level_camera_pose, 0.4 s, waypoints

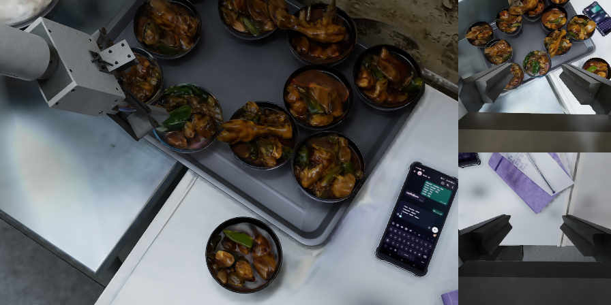R 353 865 -27, 1 100 3, 84 1 -54, 74. L -107 846 396, 41 88 25, 48 2 -87, 73. Camera 1043, 0 94 34, 100 0 0
R588716243501600503584501446074 L473712349541588525548502413073

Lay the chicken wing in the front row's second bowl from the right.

L468711349536590523552502414074
